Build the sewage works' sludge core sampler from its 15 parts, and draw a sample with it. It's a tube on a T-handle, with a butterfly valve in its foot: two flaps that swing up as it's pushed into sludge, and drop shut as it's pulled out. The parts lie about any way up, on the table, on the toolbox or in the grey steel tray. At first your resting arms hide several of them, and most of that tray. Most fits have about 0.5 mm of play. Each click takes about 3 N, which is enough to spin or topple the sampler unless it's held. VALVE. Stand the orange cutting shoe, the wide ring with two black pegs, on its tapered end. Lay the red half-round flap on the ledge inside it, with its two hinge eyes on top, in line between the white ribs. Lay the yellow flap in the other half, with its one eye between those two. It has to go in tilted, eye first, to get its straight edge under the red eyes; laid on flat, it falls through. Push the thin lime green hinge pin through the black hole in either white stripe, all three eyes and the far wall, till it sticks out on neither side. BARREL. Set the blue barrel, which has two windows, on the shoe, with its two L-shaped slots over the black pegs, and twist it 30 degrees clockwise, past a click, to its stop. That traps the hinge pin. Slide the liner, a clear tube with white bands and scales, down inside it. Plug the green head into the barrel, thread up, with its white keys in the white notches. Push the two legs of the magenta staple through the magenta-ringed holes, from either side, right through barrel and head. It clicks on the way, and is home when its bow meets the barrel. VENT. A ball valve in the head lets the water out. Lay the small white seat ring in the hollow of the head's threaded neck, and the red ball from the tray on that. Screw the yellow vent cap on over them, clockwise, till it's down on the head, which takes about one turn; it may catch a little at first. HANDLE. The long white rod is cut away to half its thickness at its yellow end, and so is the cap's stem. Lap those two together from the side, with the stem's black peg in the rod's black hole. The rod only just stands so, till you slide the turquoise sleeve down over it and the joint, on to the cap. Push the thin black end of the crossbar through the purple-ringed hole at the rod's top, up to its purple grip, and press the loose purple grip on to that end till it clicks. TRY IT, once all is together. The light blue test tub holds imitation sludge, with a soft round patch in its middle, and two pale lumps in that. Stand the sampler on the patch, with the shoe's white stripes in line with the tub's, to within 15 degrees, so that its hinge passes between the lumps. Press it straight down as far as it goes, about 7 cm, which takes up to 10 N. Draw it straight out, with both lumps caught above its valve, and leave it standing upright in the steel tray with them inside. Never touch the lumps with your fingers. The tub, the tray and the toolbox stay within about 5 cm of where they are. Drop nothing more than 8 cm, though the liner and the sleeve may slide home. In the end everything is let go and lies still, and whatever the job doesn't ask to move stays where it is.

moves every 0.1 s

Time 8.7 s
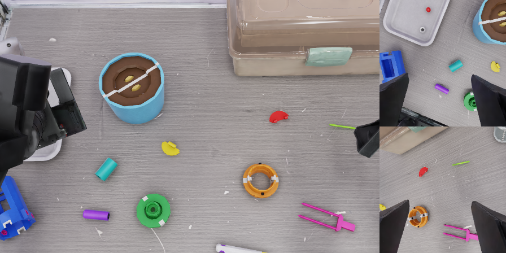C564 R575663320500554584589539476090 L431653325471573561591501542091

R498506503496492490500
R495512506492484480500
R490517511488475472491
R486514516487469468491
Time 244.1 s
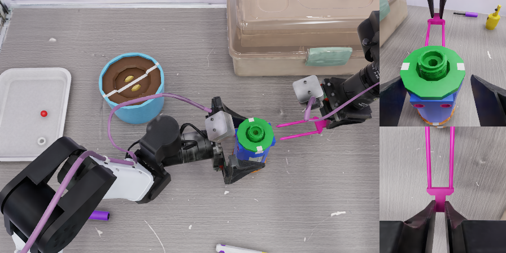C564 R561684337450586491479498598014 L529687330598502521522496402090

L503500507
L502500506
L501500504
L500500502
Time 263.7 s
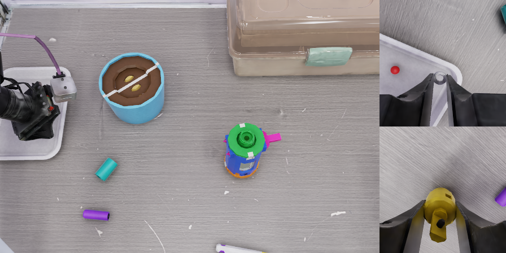C564 R608706295469585542579499561042 L419699343543589519544498410019

L569462505498498505500
L568464505498497505500
L567463506500495505500
L566460509502494504500
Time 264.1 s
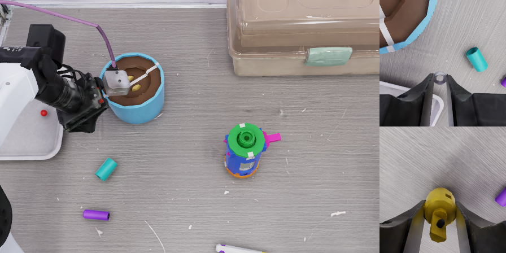C564 R608706295469585542579499561042 L444693343539591512537496407019

L567460508503493503500
L567461506503492502500
L567464502502490501500
L567468498501489501500
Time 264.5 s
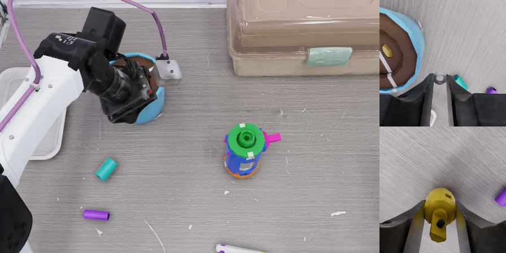C564 R608706295469585542579499561042 L468683343538591515535501406019

L567472492500488500500
L567473488501488500500
L566471485501487498500
L566469485502486497500
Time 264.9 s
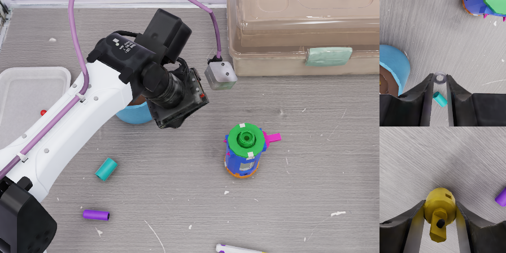C564 R608706295469585542579499561042 L491677337538591517537502407019

L567468486502484495500
L567468486502484493500
L570470489503485491500
L571472492504486489500
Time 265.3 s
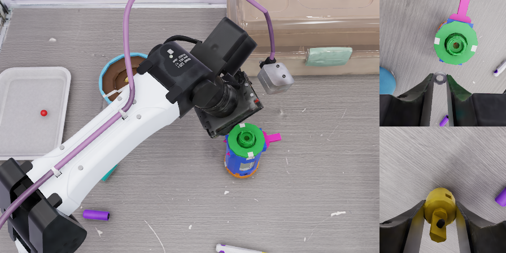C564 R608706295469585542579499561042 L514670331542588521543501410019

L547492496503490492500
L521511499501493496500
L502512505501493498500
L499501511503493497500
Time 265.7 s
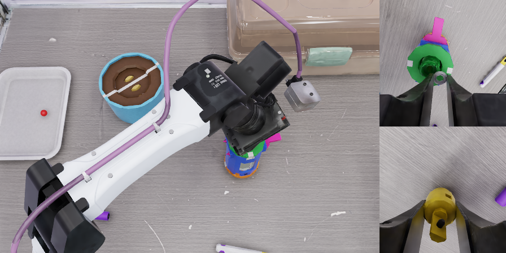C564 R608706295469585542579499561042 L522676325541589518543499410019

L503484515506493494500
L502484514506494494500
L501485513505494494500
L501485512505494495500
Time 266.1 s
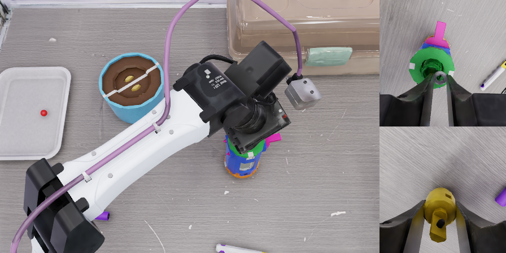C564 R608706295469585542579499561042 L523676326542589520545500411019

L500485511504495495500
L499485508504496496500
L499487505503498497500
L500490501502499498500
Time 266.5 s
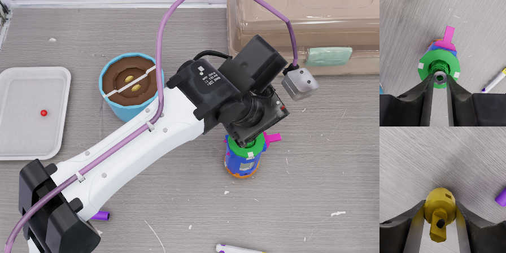C564 R608706295469585542579499561042 L523673329544586525549501413019

L501496499
hold
L501503499
L501503499
L501503499
L501503499
L501503499
L501503499
L501503499
L500502500
L500502500
L501504501
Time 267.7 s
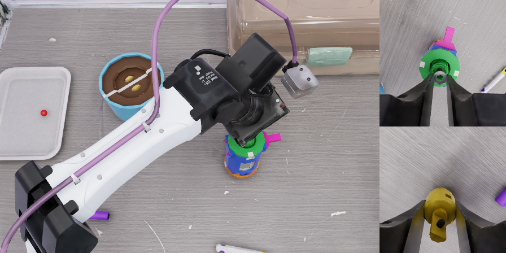C564 R608706295469585542579499561042 L523672329545586526549501413019

L502507501500501500500
L502510501
L501512501
L501515501499500500500
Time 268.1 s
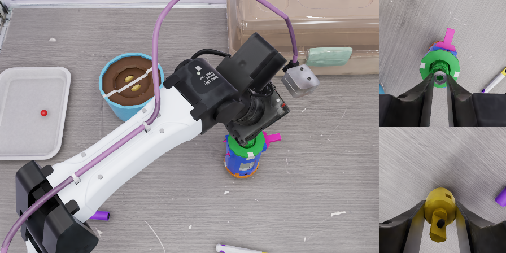C564 R608706295469585542579499561042 L523672329545586526549501413019

L499517500
L500514500
L500509500
L501504501
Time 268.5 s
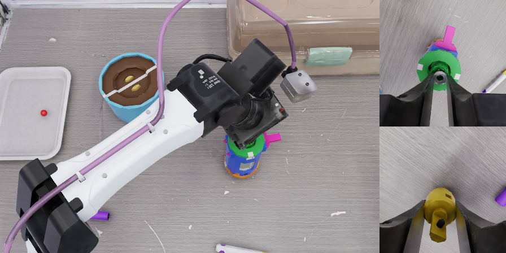C564 R608706295469585542579499561042 L523676329543586525549501413019

L501502501
L500503500
L500503500
hold
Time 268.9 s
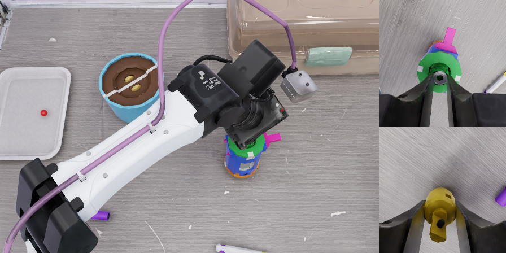C564 R608706295469585542579499561042 L523676329544586526549501413019

hold
hold
hold
hold
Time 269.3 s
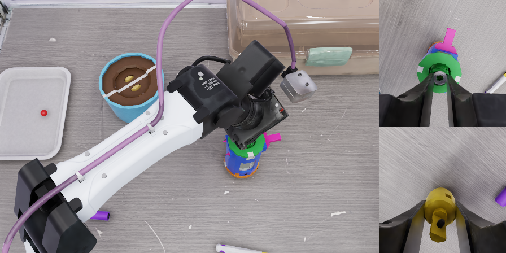C564 R608706295469585542579499561042 L523676329545586526549501413019

hold
hold
L498500500
L498500500
hold
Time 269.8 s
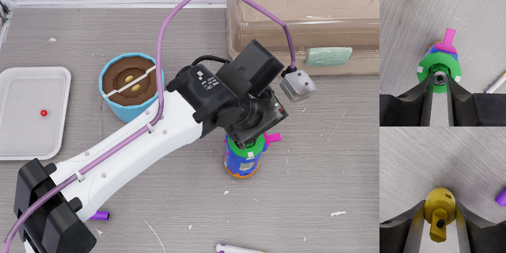C564 R608706295469585542579499561042 L523676329545586525549500413019

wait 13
L498500500
L497500500
L497500500
L498500500
hold
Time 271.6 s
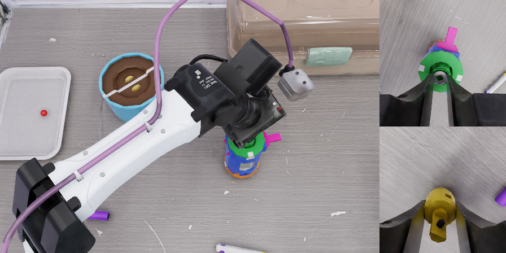C564 R608706295469585542579499561042 L522676330545586526549500413019

hold
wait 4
L500500499500500501514
L500500499500500501509
L500500499500500501506
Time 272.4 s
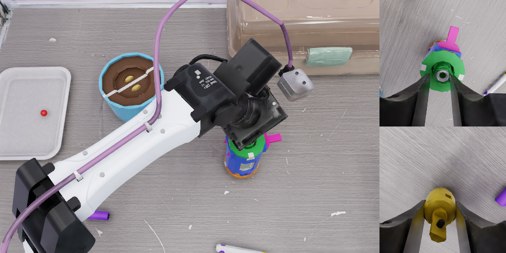C564 R608706295469585542579499561042 L522676330544586526550501413029

hold
hold
hold
hold
hold
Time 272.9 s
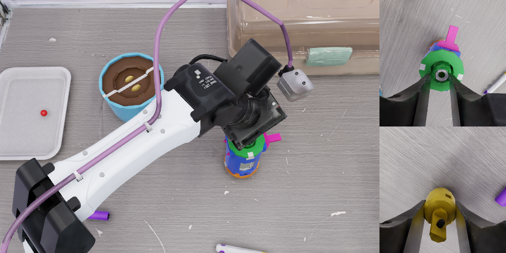C564 R608706295469585542579499561042 L521676330544586525550500413028

hold
L502499503
L505497505
L506497505502500497500
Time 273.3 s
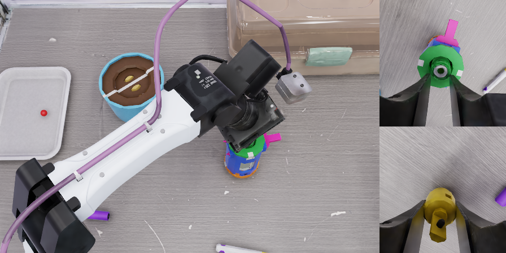C564 R608706295469585542579499561042 L520677329542587524550500413028

L506497505502500497500
L506498505502500497500
L505498505
L505498503
L503499502
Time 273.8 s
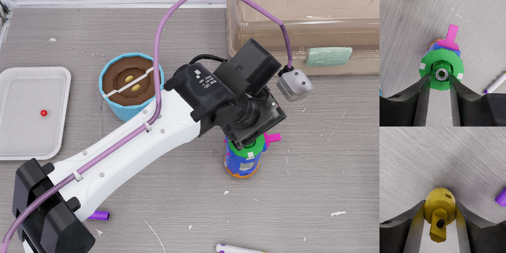C564 R608706295469585542579499561042 L522676330544586526550501413028

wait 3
L500501498
L500501498
L499502498
L499502499
L499502499
L499501498
L500501498
L496494496498500502500
L492487494496500504500
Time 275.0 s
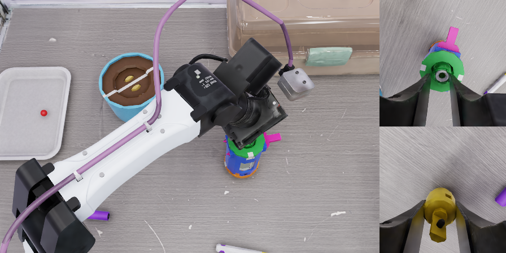C564 R608706295469585542579499561042 L522675330544586526550501413028

L494477496498501503500
L498472499500502501500
L485486502501505503500
L472502505501508505500
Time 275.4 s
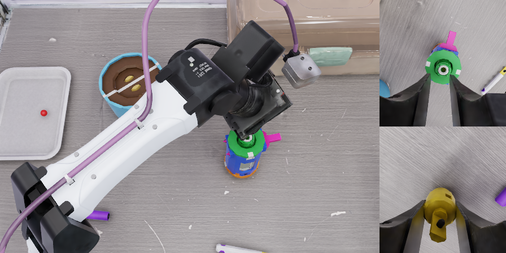C564 R608706295469585542579499561042 L522667331547584527548502412028

L447517509499510509500
L427520512499511510500
L418512514501510507500
L418506513502511505500
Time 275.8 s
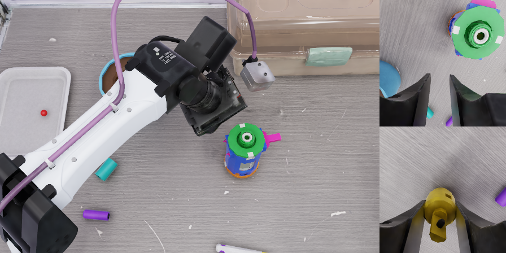C564 R608706295469585542579499561042 L500676336538590521543503410028

L423505512503511503505
L427508513502510502505
L427514512500509502505
L427516512500508501500
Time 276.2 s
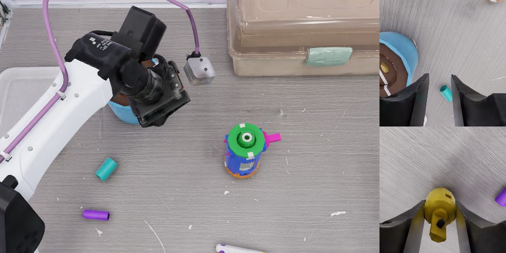C564 R608706295469585542579499561042 L476680342536591519540504408033

L427516510500507500500
L427515509500507499500
L429513509500507498500
L429514509500506497500
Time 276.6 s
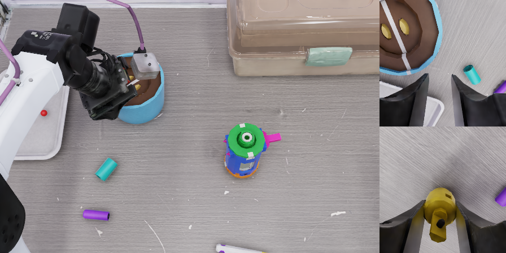C564 R608706295469585542579499561042 L451685349536591520540505408033

L430519506498506496505
L431525503496506495505
L433530502495507494506
L434526504496507493500
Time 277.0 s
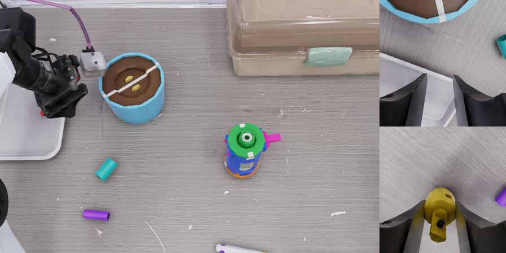C564 R608706295469585542579499561042 L426692354538590520541503409039

L434520509500506493500
L433516513502504492500
L452522508500503493500
L472529503498502493500
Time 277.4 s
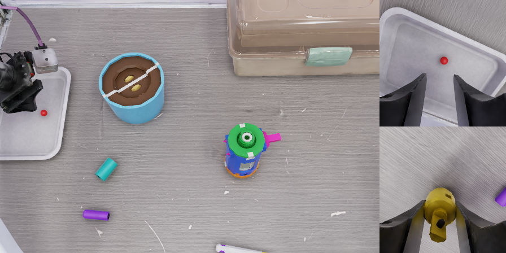C564 R608706295469585542579499561042 L402699361540588525543506410040

L496523496496503494500
L509512496497504494500
L511503496498503495500
L510501496498502495500
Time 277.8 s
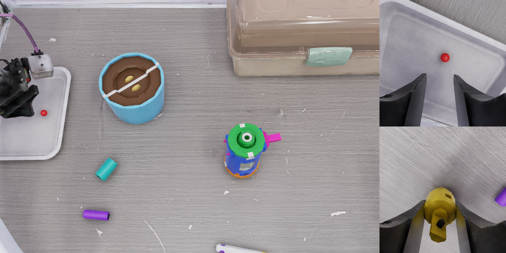C564 R608706295469585542579499561042 L401703361542588523542504409040

L509501495498502496500
L509501495498502496500
L508501495497502496500
L507502496497501497500
